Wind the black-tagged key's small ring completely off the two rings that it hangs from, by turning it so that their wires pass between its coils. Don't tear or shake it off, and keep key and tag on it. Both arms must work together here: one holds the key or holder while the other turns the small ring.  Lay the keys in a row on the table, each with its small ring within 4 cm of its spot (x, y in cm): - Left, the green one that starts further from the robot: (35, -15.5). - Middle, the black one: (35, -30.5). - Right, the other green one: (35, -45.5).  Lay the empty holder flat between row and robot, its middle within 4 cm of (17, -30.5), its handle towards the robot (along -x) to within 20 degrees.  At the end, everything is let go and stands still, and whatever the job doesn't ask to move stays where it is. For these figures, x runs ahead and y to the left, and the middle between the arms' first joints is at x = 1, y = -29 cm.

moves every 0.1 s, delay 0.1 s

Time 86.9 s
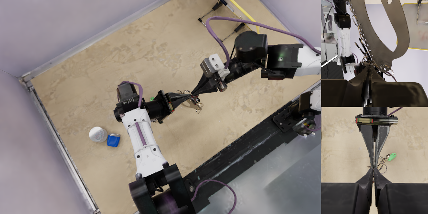C576 R527650301414535463461499592002 L525658300585541533463502593002

R503505502496503507500
R503505502496503507500
R503505502497503505500
R504505502497503502500
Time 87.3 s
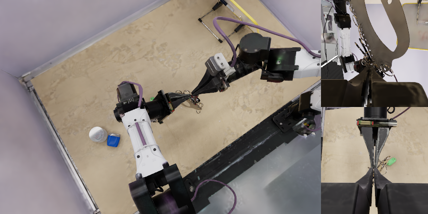C576 R527650301411527462460499592002 L525658300585541533463502593002

R504505502498503500500
R504506502498503499500
R504506502499503499500
R504505502499503499500
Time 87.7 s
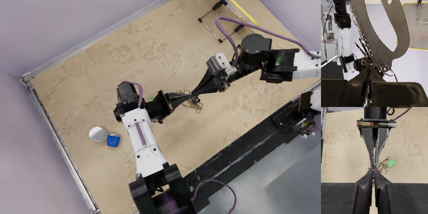C576 R527650301411525462460499592002 L525658300585541533463502593002

R504505502499503498500
R503505501499502497500
R503505501499502497500
R502506501500502497500
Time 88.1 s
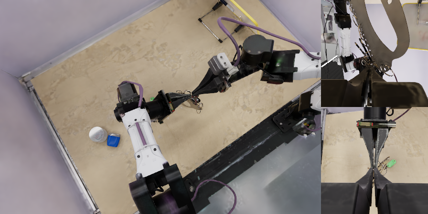C576 R527650301410523463461500592002 L526658300585541533463502593002

R502506501
R502506501
R501506500
R500506500
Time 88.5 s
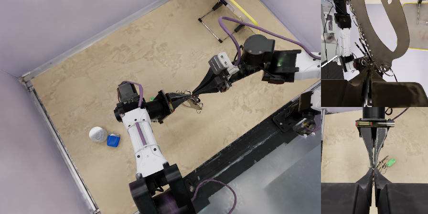C576 R528650301410524464463500593002 L526658300585541533463502593002

R500506500
R500505500
R500505500
R500505500
R500505500
R500505500
R500505500
R500504500
R500504500
R500503500
R500503500
R500503500
R500503500
R500503500
R500503500
R500503500
R500502500
R500502500
hold
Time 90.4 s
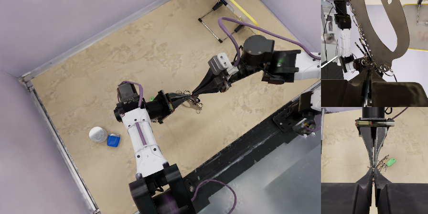C576 R528650301410524464463500593002 L526658300585542533463502593002

L500498501
hold
R502502500
R504502500
R503503500
R503505500
R503505500 L500498501
R503505500
R503505500
R503505500
R503505500
R503504500
R503504500 L500498501
R503504500 L500498500
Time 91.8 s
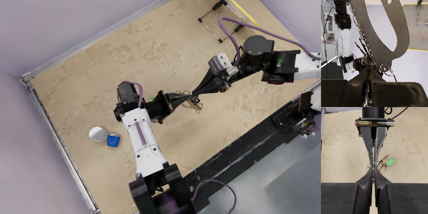C576 R527650301410524464463499593002 L525658300585542533463503593002

R503504500 L500498500
R503505500 L500498500
R503505500
R503505500
R503504500
R501502500 L499499500
R500499499500500500500 L498499499
L498498499
L497497499
L498496499
L499496500
R501502500 L500497500
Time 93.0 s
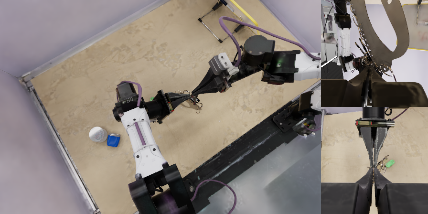C576 R527649301409523464463498593002 L525657300585542533463503593002

R502503500 L501497500
R502503500 L501497500
R502503500 L501497500
R502503500 L501497500
R502503500 L501497500
R502503500 L501497500
R502503500 L501497500
R502503500 L501497500
R502503500 L501497500
R502503500 L501498500
R502503500 L501498500
R502503500 L501498500
R502503500 L501498500
R502503500 L501498500
R501501500 L501498500
R501498499 L501498500
R500495499 L501498500
R500493499499500497500 L501498500
R499492498499500495500
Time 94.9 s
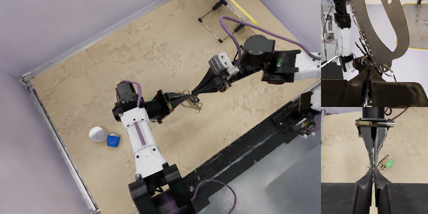C576 R527649301409523464463498593002 L525657300585542533463502593002

R499492498500499494500
R498493497502499492512
R497495498503500491512 L500502499
R497496497504500489509 L499503499
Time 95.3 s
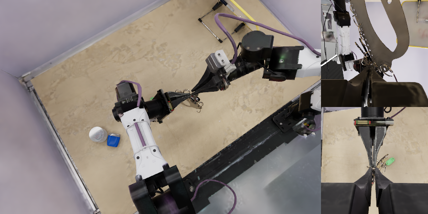C576 R526648302411529465464500593009 L525655300585540534462502593002

R498497494504499488500 L499504500
R498497493505498488500 L500504499
R499498493505498488500 L500504499
R499498493505498489500 L500504500
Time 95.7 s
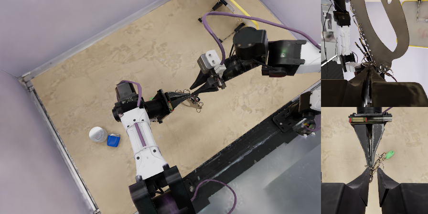C576 R526648302415542468465501594014 L525655300585540534462502593002

R499497494505498489500 L500504500
R499497494505498490500 L500504500
R498497494504498491500 L499504500
R500497495503498493500 L499504500
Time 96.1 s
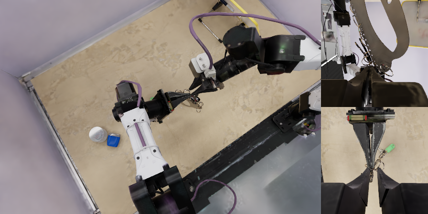C576 R525649302421553470464501593014 L525655300585540534462502593002

R502497496502499495500 L500503500
R503498496502499497500 L500503500
R503498497 L500503500
R502499497501499499492 L499503500
